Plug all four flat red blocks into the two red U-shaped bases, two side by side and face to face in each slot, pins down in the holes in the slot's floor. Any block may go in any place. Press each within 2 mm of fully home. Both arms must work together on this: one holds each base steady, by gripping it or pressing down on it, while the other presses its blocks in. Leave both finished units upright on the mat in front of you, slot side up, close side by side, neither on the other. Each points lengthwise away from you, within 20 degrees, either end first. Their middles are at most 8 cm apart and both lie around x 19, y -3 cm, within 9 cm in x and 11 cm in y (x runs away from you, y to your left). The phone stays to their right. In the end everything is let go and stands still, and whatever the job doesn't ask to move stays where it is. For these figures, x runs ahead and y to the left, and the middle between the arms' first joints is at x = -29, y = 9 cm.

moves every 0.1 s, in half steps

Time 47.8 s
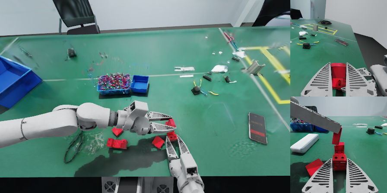C557 R529651286489550586599500512041e564595133 L528629296591541505514479403045e384550254

L516510499497500480490e505556490
L514510497497500484490
L510514495497498488490
L508510496497500488490
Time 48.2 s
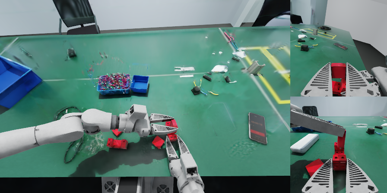C557 R529651286489550586599500512041e564595133 L530631295595532504512476404045e386559253

L506506500497500486490
L506508500499498486490
L506508498499500490490
L504504498
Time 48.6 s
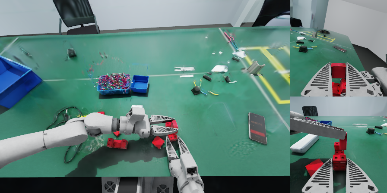C557 R529651286489550586599500512041e564595133 L531632295597525504511474404045e387564252

hold
L502496500
L502496500
hold
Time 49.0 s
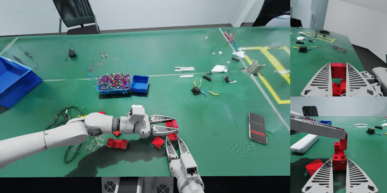C557 R529651286489550586599500512041e564595133 L531632295597524504511474404045e388564252

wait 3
L496504502
L494506502
L496512502
L498514502
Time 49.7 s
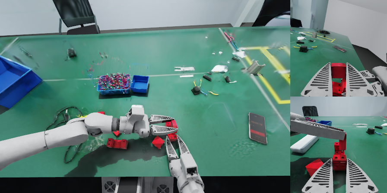C557 R529651286489550586599500512041e564595133 L531633296597524504511475404045e388565252

L498514500
L500514498
L500512500
L500512500
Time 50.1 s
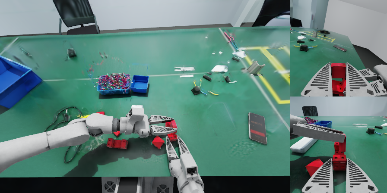C557 R529651286489550586599500512041e564595133 L531635296597524504511475404045e389566251

L500510498502500500490
L500510496506498502490
L500510496512498501490
L498510494516500503490
